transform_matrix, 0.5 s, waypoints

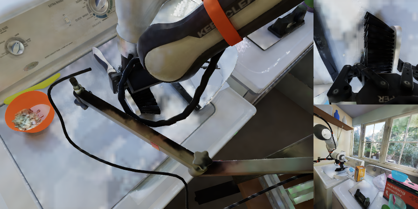R 539 -372 22, 14 5 -99, 97 20 14, 72. Camera 566 -62 533, -13 -44 -89, -96 28 0
matrix: -0.206 0.969 0.137 0.539 0.978 0.200 0.053 -0.372 0.023 0.145 -0.989 0.022; gripper: 0.072

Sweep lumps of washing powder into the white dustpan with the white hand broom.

matrix: -0.268 0.955 0.125 0.501 0.963 0.262 0.066 -0.372 0.030 0.138 -0.990 0.026; gripper: 0.032
